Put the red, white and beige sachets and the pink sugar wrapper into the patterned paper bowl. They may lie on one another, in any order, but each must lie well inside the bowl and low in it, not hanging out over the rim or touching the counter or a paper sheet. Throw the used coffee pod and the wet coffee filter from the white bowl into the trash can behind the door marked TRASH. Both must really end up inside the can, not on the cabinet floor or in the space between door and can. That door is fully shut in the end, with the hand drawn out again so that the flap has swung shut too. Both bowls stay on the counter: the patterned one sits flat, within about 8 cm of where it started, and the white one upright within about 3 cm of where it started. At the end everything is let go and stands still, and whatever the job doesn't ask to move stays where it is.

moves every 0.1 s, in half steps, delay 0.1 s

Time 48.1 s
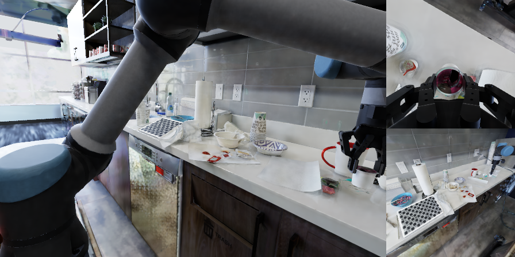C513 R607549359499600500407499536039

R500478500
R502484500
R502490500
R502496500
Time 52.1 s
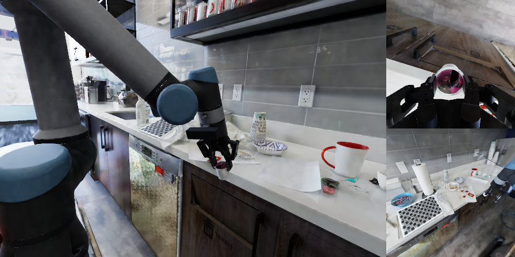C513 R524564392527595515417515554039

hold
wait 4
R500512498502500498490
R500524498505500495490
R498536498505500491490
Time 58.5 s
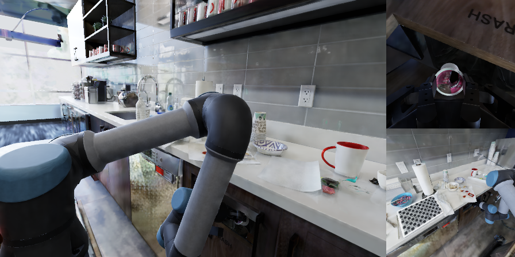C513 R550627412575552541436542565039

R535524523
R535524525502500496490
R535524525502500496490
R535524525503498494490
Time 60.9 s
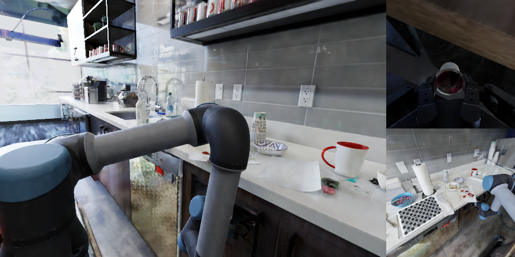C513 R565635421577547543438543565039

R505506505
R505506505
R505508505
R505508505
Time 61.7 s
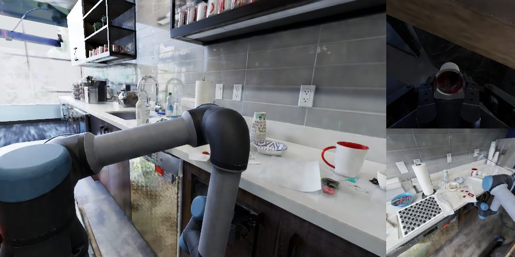C513 R566636422577547543438543565039

R502504502
hold
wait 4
R500504500500500498527
R500504500500500498527
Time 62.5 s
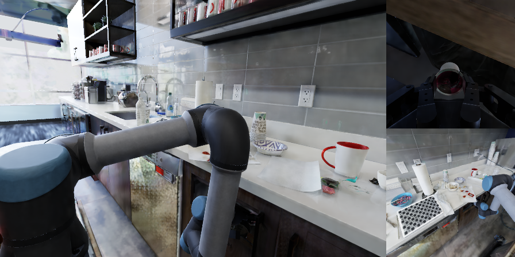C513 R566636422577547543438543565039

R500502500500500498527
R500502502500500500527
R500502500500500500524
R500500500500500500509
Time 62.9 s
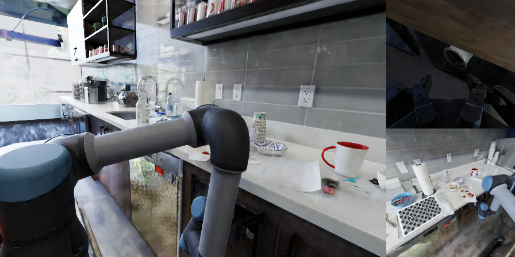C513 R566636423577547543437543565066

R500500500
hold
R500502500
R498504500
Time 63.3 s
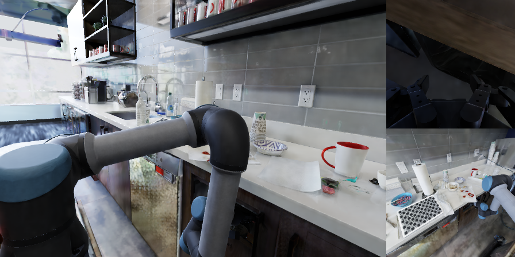C513 R566636423577547543437543565066

R498506500
R498506500
R494498497500500500494
R491492495500500500494
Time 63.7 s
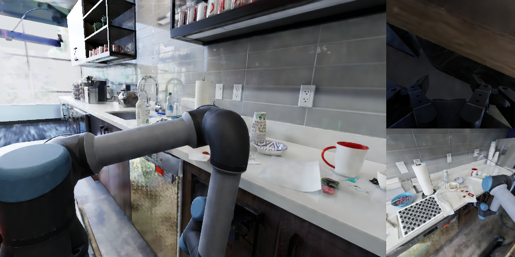C513 R566637422577547543438543565066

R487490492500500500494
R485486490
R485486490
R485484492500500500500
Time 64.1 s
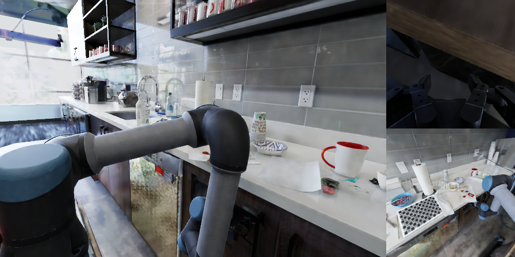C513 R564636421577548542437542566060

R485484492
R485482492
R485482490500498500500
R483482490
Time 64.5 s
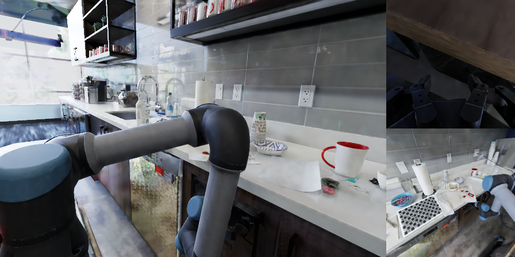C513 R562636420576549542437542566060

R483480490
R481478491
R481476493500498498500
R481478493
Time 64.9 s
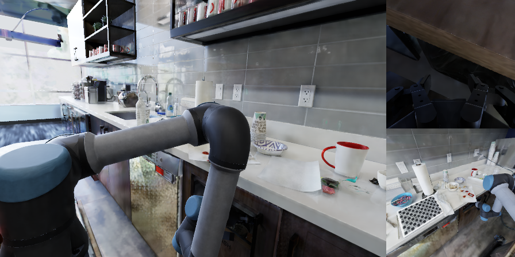C513 R560635419576550542436541565060

R481478491
R481478489
R481478489
R481480488
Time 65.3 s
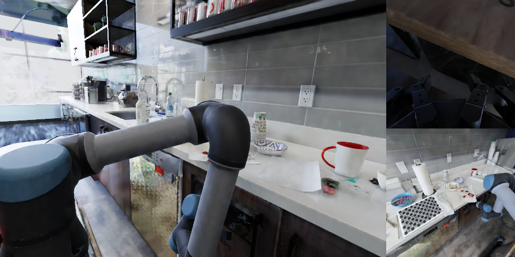C513 R557633417576550542436541565060

R481480488
R481480488
R478478485498500500500
R472476482
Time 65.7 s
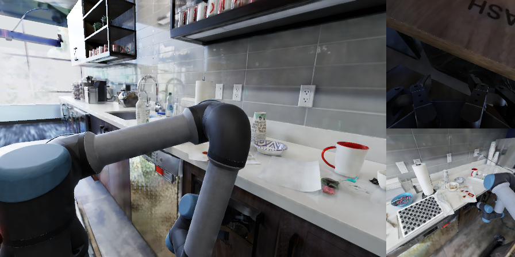C513 R554632416576550542436541565060

R468474480
R464474479
R474478484
R472478484498500502500
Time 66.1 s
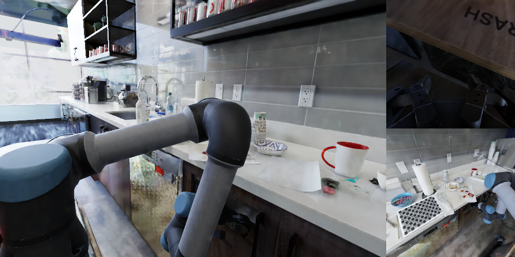C513 R550630413575551542436541565060

R472478482
R477480487
R476478485498500504500
R474478483497500506500
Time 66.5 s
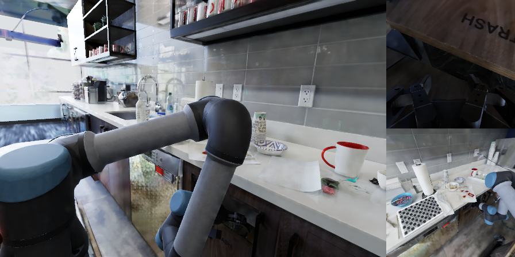C513 R547628412575553541436541564060

R470476480495498507500
R469474478495498507500
R474478483495498505500
R454454466490500517500
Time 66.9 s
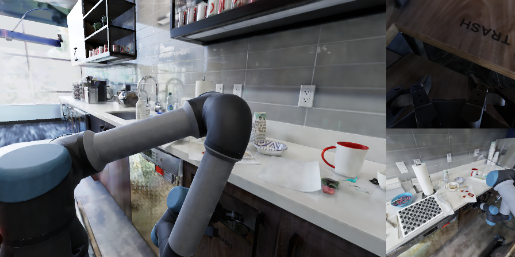C513 R543626409573556540434540563060

R432432449484500530500
R423394440479500538500
R417366437478500542500
R425342440476500541500
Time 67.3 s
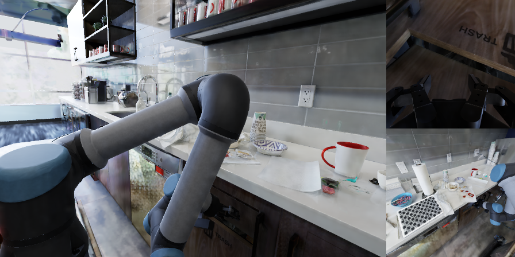C513 R535614403564569535429535561060

R443374456484500530500
R449368459484500530500
R458360466482500532500
R464342467481500536500
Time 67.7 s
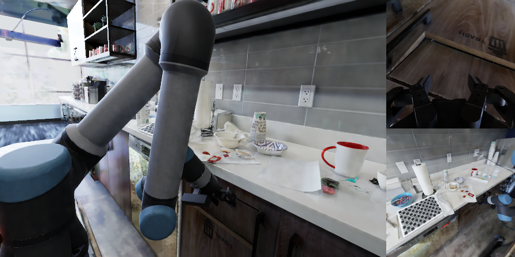C513 R530598398554579530424530558060

R469326472476500541500
R475362479482500532500
R480354483481500534500
R491342495477498539500
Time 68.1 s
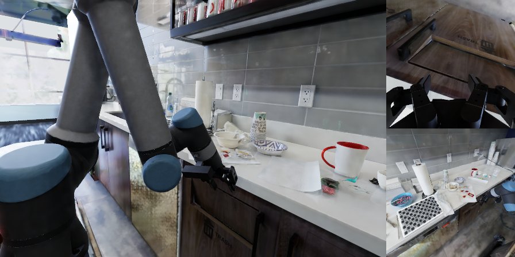C513 R527582395543587524421524556060

R500328502474498547500
R501360504479498538500
R499398504484500528500
R498436502492500517500
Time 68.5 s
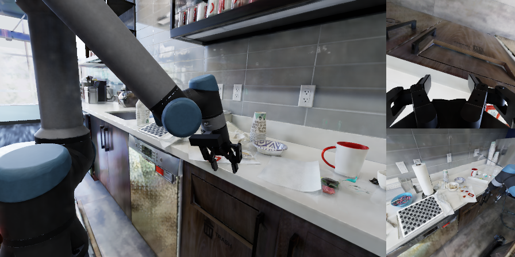C513 R527564396526595515417515554060

R498466502495500507500
R500484502
R502492502
R502496500
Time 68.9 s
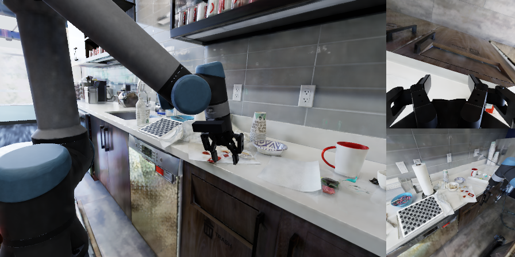C513 R527561396524596513417513554060

hold
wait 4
R500500514499500504500
R501498551498502514500
R499498599493504525500
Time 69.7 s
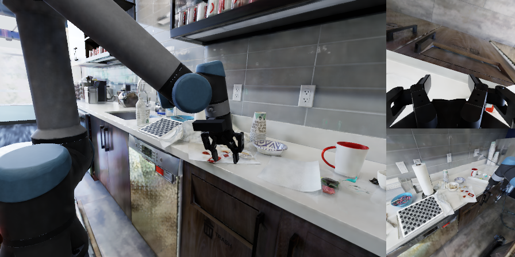C513 R528560398523597513417512554060

R491500650487506537500
R478502683480508542500
R465504689476508541500
R461504660478506533500
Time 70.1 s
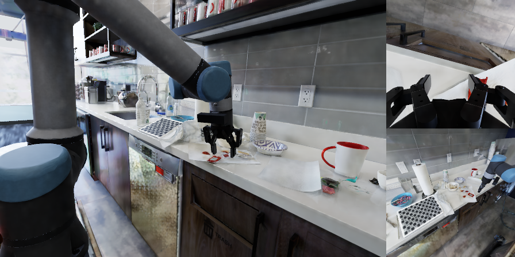C513 R526560417508599507417503556060

R467504613483504522500
R477504568488502513500
R487504535493502507500
R494506517
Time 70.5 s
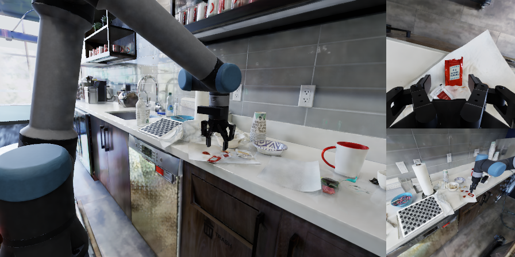C513 R523560428501600501418500557060

R497506508
R498506504
R498506502
R498504500
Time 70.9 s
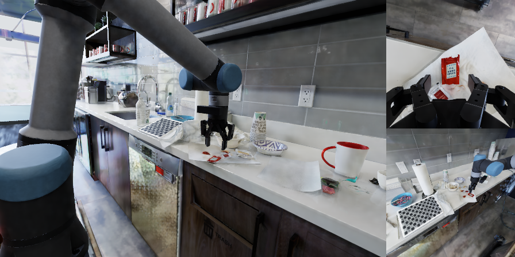C513 R523560429500600500418500557060

hold
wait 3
R500512498
R500524500
R500534500
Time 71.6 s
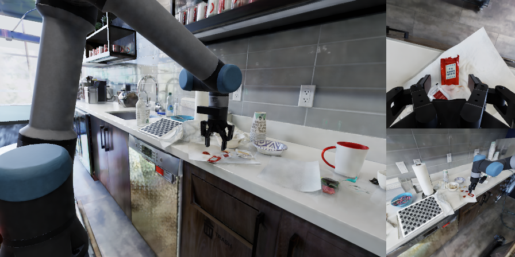C513 R523562429500600500418500557060

R500542500
R498548500
R498550500
R498550500
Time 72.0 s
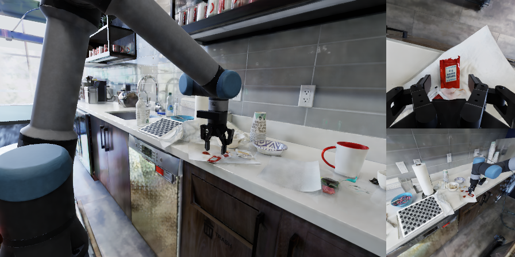C513 R523566429500600500418500557060

R498540500
R498532500
R498522500
R498514500
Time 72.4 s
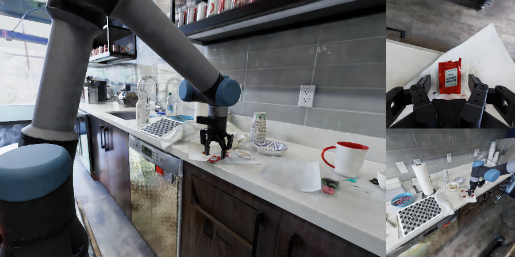C513 R523571429500600500418500557060

R498508500500498500460
R498504500500498500460
R498502500500498500460
hold
